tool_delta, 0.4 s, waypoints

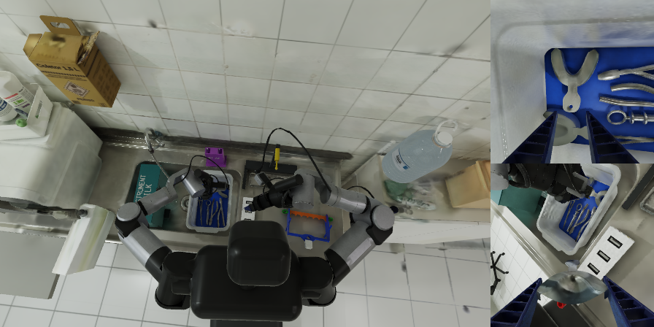R 38 989 210, -59 81 4, 73 50 46, 74. L -163 1254 346, 25 96 14, -4 16 -99, 37. Camera 1326, 1 93 37, 100 -1 0

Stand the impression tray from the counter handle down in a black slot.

R499507542476491529459 L500500500500500500501
